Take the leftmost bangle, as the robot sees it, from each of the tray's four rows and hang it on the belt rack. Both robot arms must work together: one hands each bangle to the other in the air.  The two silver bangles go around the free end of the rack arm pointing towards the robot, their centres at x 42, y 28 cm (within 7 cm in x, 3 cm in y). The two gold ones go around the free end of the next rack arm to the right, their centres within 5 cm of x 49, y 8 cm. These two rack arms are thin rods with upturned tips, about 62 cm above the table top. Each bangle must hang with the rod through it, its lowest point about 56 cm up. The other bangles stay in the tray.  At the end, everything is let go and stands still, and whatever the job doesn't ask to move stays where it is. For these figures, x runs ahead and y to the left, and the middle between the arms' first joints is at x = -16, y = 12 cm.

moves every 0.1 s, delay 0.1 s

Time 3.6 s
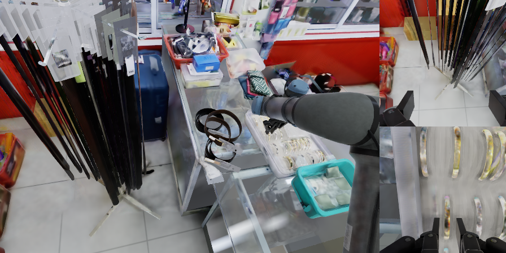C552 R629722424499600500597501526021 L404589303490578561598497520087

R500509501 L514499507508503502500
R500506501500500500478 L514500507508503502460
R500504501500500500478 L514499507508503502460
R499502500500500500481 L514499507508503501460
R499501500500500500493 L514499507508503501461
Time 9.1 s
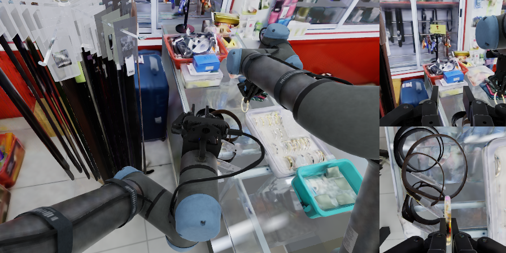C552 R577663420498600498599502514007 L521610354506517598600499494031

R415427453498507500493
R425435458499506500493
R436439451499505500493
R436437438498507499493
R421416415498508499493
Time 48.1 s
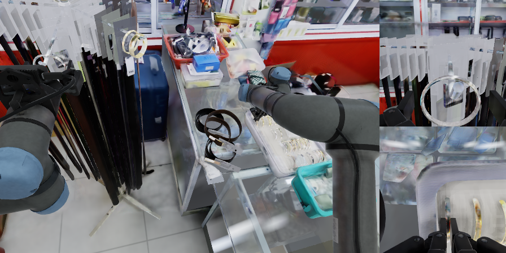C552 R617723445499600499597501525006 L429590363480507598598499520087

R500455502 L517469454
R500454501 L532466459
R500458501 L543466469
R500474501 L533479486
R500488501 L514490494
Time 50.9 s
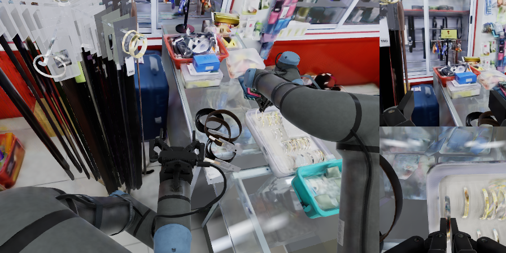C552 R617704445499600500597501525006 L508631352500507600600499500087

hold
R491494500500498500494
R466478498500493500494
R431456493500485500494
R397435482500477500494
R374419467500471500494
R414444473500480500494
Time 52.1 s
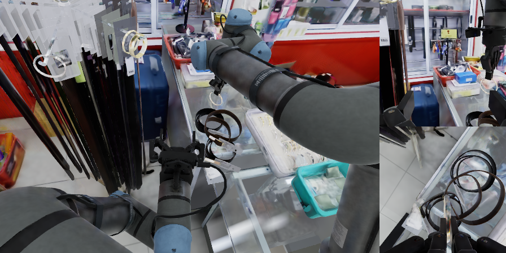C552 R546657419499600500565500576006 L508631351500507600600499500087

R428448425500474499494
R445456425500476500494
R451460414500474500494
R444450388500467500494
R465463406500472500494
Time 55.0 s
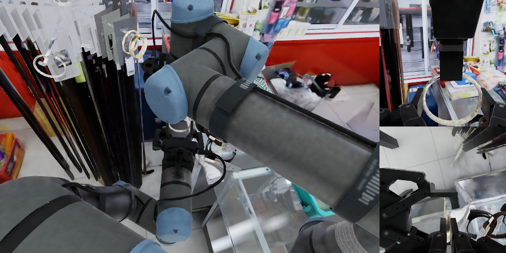C552 R508624355501600500502500600006 L509632360501507600600499499066

R499498499499499501518 L500499500
R499492499499500500517 L500499500
R500487501501500500505
R503484502501501500500 L496496500
R506485503 L491493499
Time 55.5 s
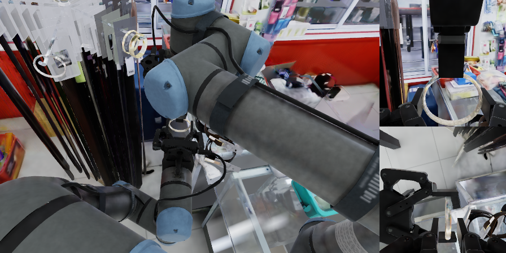C552 R508621355500600499501501600023 L509632360501507600600499499066

R509484504500502500500 L487492498500499500490
R509485504 L488493498
R519478507500505500540 L475484496500497501490
R529471511501507500540 L460475494500496501490
R538465515501509500540 L447467492500496500490
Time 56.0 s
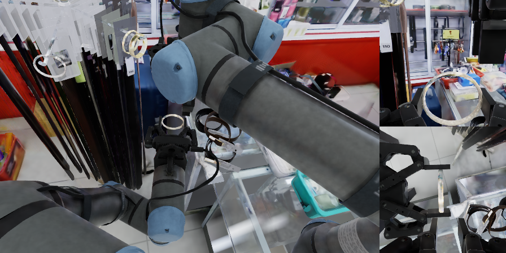C552 R514614357501600499505501600033 L502627359499507600600500501066

R539465515501508500540 L446466492500496500490
R539465515500509501534 L446465492500496500490
R539465515500509501520 L446466492500496500490
R540464515500509501507 L445466492500496500490
R540465515501508500500 L446466492501496500490
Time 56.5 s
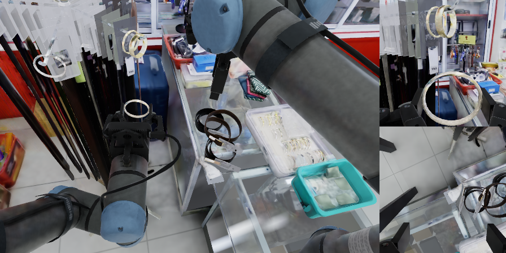C552 R532599364500600499520501598087 L477611355492507599600500508066

R539466515501508500500 L446466492501495500490
R539466515500509500500 L446467492500496500490
R539466515500509500500 L446466492500496500490
R540466515500509500500 L446466492500496500490
R538467515500508500500 L448468492500495500490
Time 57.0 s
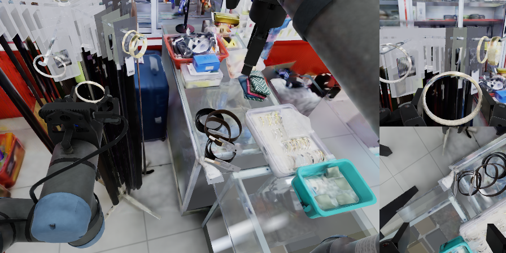C552 R550583371500600499533501594087 L452596351486507599599499514066

R537468514500508500500 L450469492500496500490
R529475511500506500500 L460475493500497500490
R523480509501505499500 L468481495
R512490505 L484491498
R505495502 L493496499
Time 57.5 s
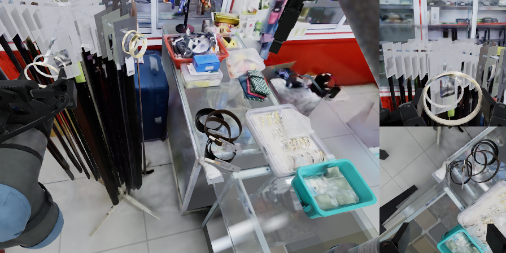C552 R563572376500600500543500590087 L433584348481507598598499519066

hold
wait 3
L499501505
L498503510
L497504515
L498505515
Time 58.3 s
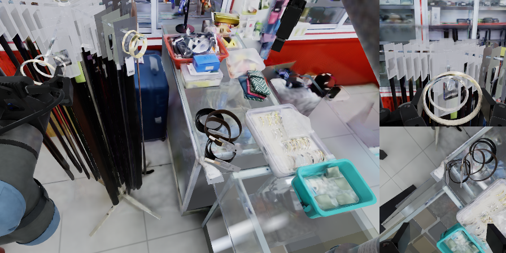C552 R564571376500600500543500590087 L432584350481507598598499519066

L498505514
L498506513
L497507513
L497508513
L498509512
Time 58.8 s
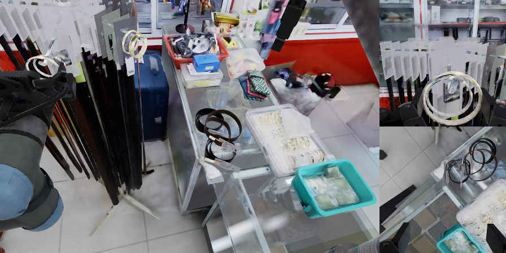C552 R564571376500600500543500590087 L430587356481507598598499519066

L498510511
L499511509
L499512507
L500508504500499500521
L500505502500499500521
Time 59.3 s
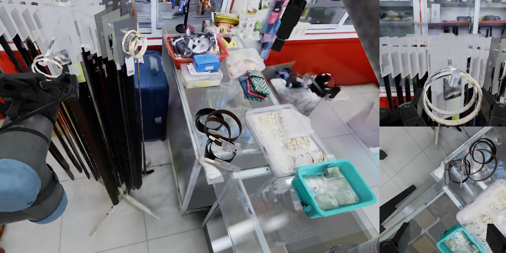C552 R564571376500600500543500590087 L430592360481507598598499519066

L500501501500500500521
L500501501500500500516
L501494491
L503487482
L506478469
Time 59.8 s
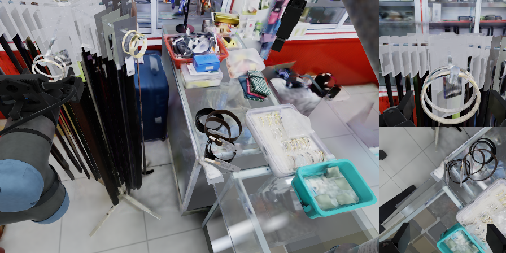C552 R564571376500600500543500590087 L430591359480507598598500520087

L507475463
L507476464
L505480471
L503489485
L501496493
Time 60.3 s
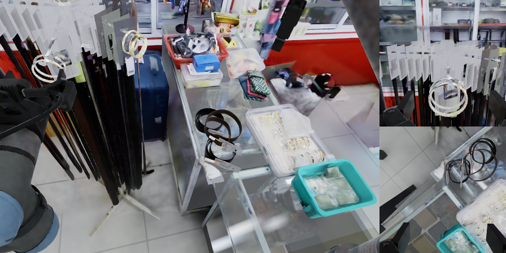C552 R564571376500600500543500590087 L433581344480507598598500520087

hold
hold
hold
hold
hold
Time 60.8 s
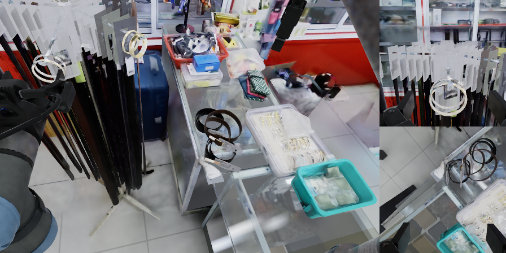C552 R564571376500600500543500590087 L433581344480507598598500520087

hold
hold
hold
hold
hold
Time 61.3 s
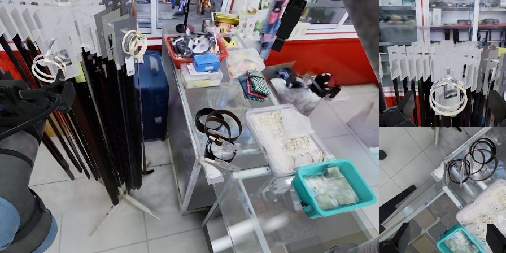C552 R564571376500600500543500590087 L433581343480507598598500520087

hold
hold
hold
hold
hold
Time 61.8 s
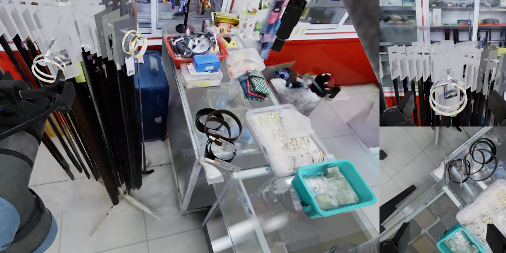C552 R564571376500600500543500590087 L433581343480507598598500520087

done
